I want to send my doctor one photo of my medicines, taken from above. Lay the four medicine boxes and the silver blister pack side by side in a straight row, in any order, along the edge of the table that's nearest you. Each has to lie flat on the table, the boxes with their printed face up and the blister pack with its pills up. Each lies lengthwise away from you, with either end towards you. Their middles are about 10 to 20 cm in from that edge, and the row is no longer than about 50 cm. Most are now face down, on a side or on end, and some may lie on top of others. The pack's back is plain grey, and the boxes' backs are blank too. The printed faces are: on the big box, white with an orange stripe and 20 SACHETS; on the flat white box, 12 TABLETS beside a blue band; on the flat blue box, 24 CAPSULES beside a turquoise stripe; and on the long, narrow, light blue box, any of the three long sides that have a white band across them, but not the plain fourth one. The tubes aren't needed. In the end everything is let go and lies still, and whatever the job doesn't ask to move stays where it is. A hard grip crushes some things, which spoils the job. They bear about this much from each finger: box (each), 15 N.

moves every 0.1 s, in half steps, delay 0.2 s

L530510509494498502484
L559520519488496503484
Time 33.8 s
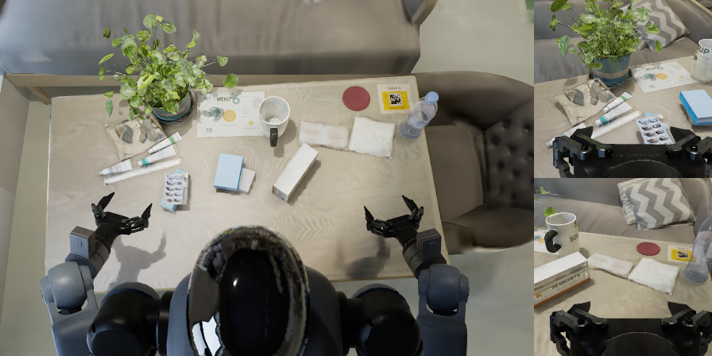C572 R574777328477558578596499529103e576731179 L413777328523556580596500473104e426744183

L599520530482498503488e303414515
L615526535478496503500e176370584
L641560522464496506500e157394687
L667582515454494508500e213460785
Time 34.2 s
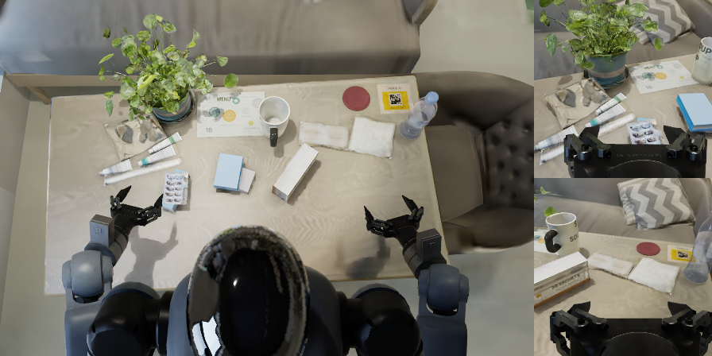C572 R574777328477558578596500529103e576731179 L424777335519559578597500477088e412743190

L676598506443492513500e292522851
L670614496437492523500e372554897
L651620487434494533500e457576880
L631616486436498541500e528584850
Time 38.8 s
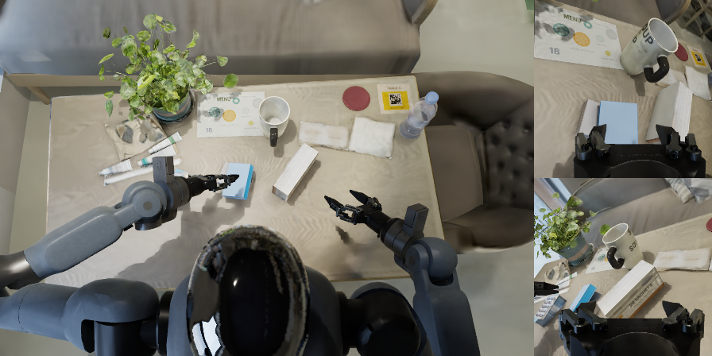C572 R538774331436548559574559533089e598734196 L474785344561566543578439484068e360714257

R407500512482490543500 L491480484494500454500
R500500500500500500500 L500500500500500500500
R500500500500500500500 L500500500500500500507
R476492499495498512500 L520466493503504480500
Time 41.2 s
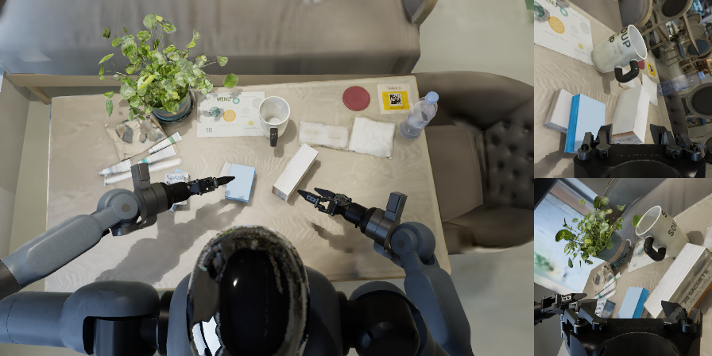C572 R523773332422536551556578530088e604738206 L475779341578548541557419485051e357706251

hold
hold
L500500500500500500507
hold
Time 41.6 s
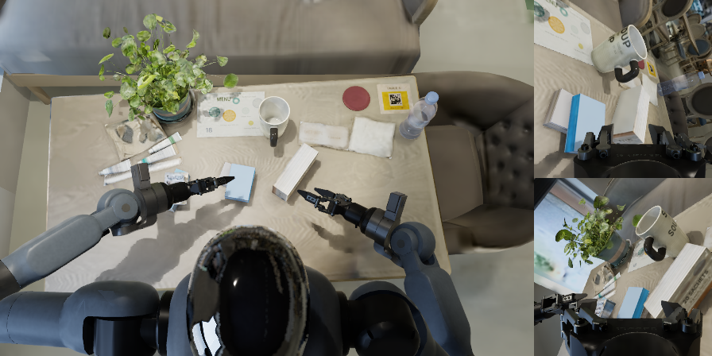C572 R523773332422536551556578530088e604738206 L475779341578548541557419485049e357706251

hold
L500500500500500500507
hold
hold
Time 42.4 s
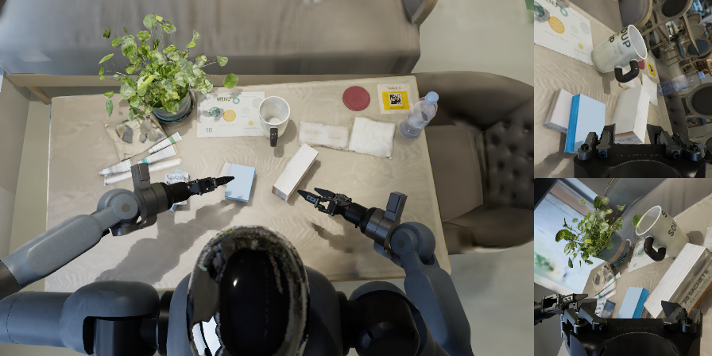C572 R523773332422536551556578530088e604738206 L475779341578548541557419485043e357706251

hold
hold
L500500500500500500507
hold
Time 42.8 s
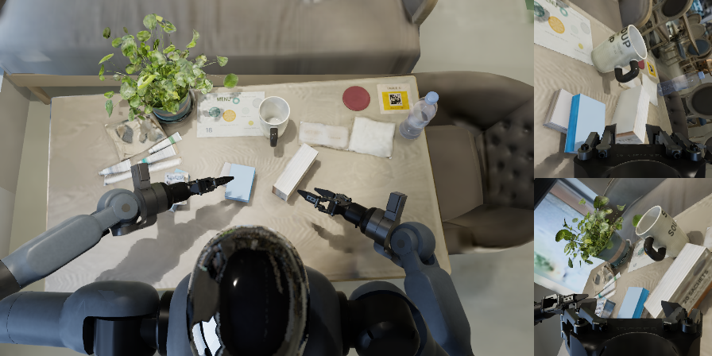C572 R523773332422536551556578530088e604738206 L475779341578548541557419485040e357706251

hold
L500500500500500500507
hold
hold
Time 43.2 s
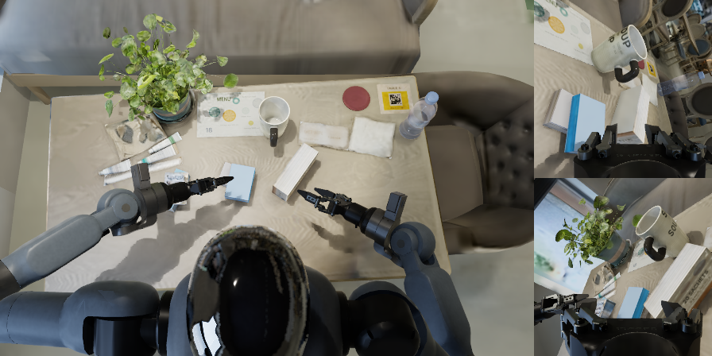C572 R523773332422536551556578530088e604738206 L475779341578548541557419485038e357706251

L500500500500500500507
hold
hold
L500500500500500500507
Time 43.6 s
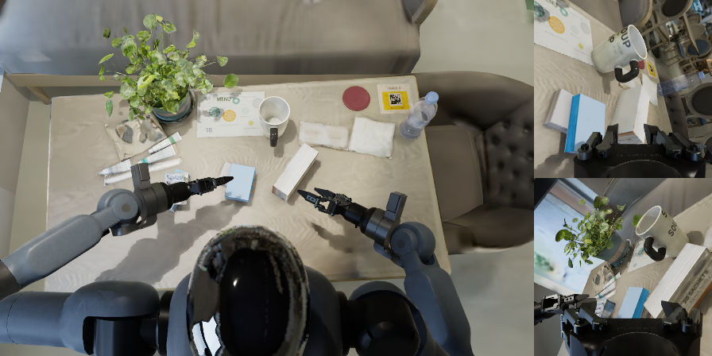C572 R523773332422536551556578530088e604738206 L475779341578548541557419485034e357706251

hold
hold
L500500500500500500507
hold
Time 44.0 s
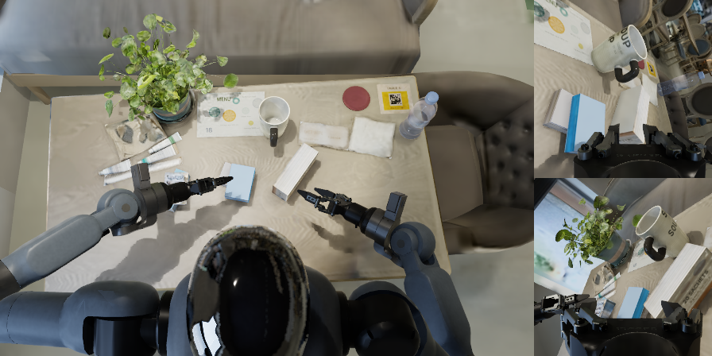C572 R523773332422536551556578530088e604738206 L475779341578548541557419485032e357706251

hold
L500500500500500500507
hold
hold
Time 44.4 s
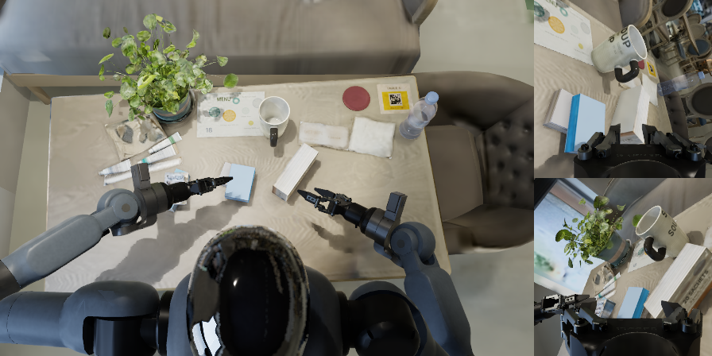C572 R523773332422536551556578530088e604738206 L475779341578548541557419485029e357706251

L500500500500500500507
hold
hold
L500500500500500500507
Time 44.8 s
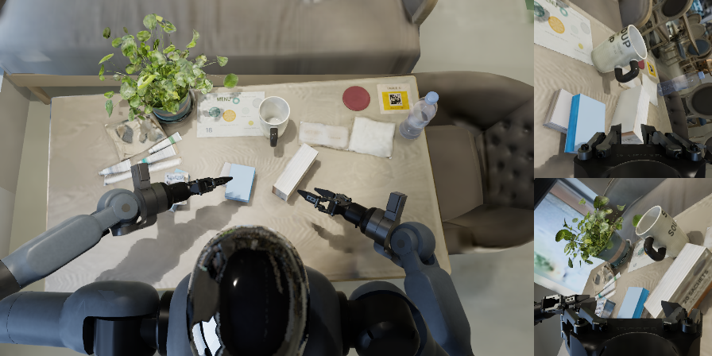C572 R523773332422536551556578530088e604738206 L475779341578548541557419485026e357706251

hold
hold
L500500500500500500507
hold
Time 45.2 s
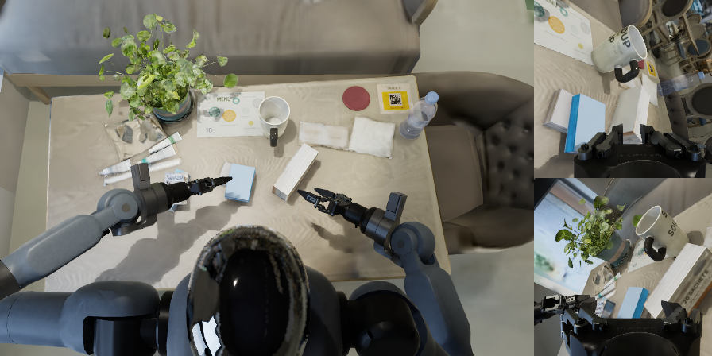C572 R523773332422536551556578530088e604738206 L475779341578548541557419485024e357706251

hold
L500500500500500500507
hold
hold
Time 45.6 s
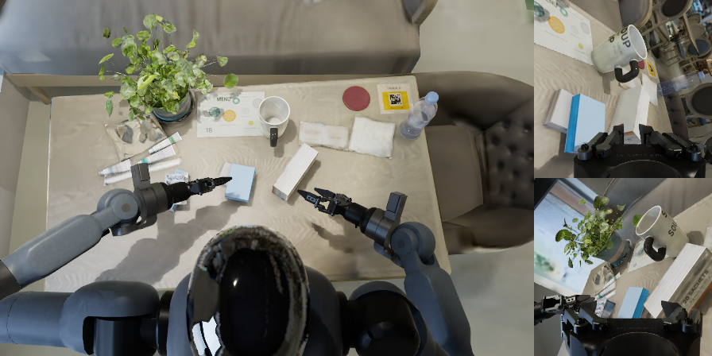C572 R523773332422536551556578530088e604738206 L475779341578548541557419485021e357706251

L500500500500500500507
hold
hold
L500500500500500500507
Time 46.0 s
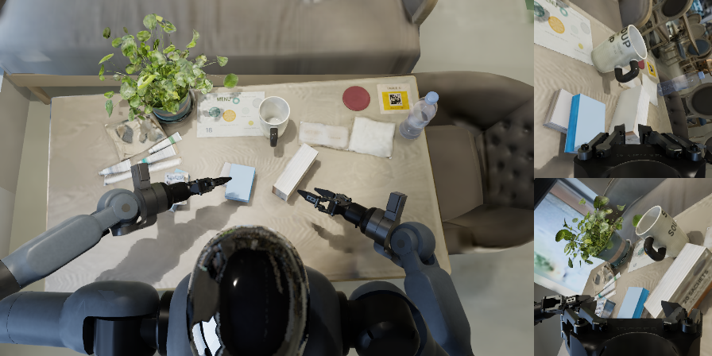C572 R523773332422536551556578530088e604738206 L475779341578548541557419485018e357706251

hold
hold
L500500500500500500507
hold
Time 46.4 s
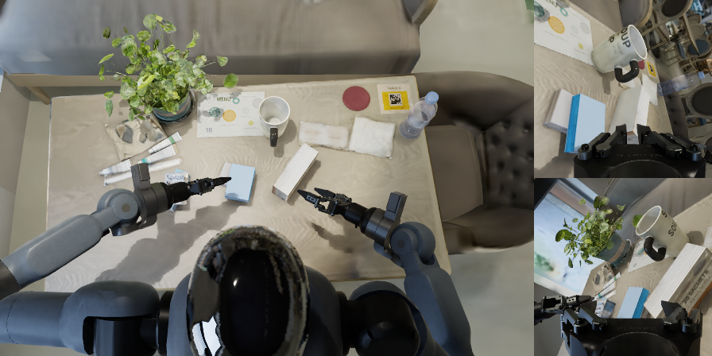C572 R523773332422536551556578530088e604738206 L475779341578548541557419485015e357706251

hold
L500500500500500500507
hold
hold
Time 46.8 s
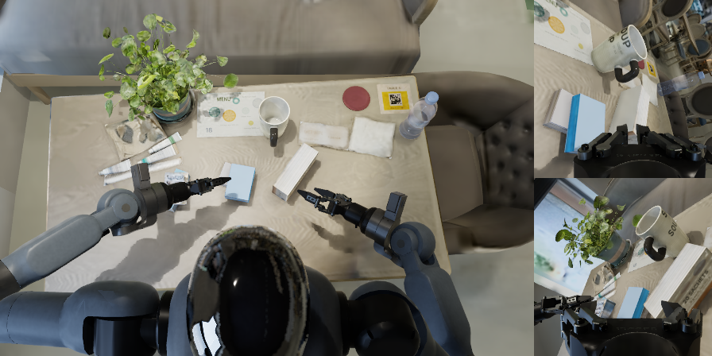C572 R523773332422536551556578530088e604738206 L475779341578548541557419485013e357706251

L500500500500500500507
hold
hold
L500500500500500500507
